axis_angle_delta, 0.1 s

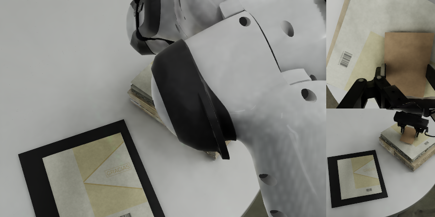R 671 29 97, 0 0 -100, 40 92 0, 62. Camera 1 217 1032, 54 -9 -84, -17 -98 0

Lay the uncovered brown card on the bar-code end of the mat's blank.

position: -2.6 2.3 2.9; rotation: 0.00 0.00 1.00 12.0; gripper: 4.8
